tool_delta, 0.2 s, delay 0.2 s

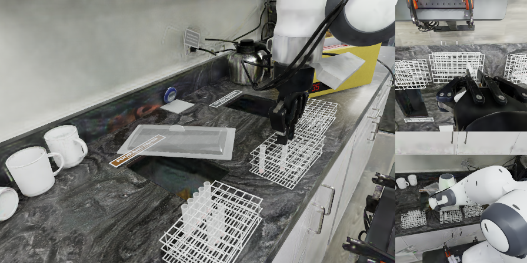R 173 313 509, 0 100 0, -66 0 -75, 27. Camera 414, -3 49 87, 100 7 0

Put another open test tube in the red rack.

R499498525500501501499
